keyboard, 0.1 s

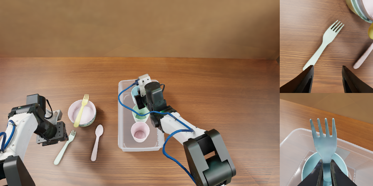R 20 824 460, -34 55 77, 91 0 41, 12. L -296 850 244, 18 98 -2, 96 -18 20, 43. Camera 933, 2 88 48, 100 -2 0

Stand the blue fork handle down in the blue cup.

R> z26
